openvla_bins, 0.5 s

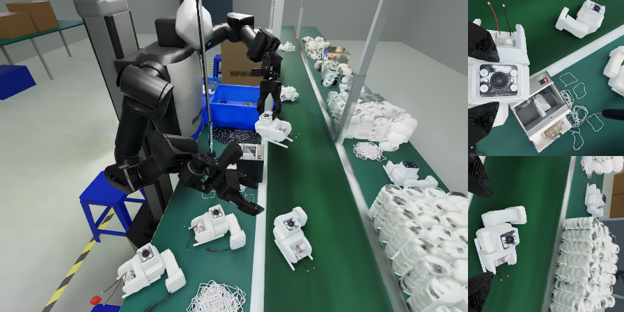R 91 141 745, 80 40 45, 15 60 -79, 92. L 155 -174 1051, -5 96 28, -78 -22 59, 54. Camera 819, 0 -78 -62

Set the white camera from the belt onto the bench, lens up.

128 128 128 128 128 128 255 112 114 136 128 142 140 36
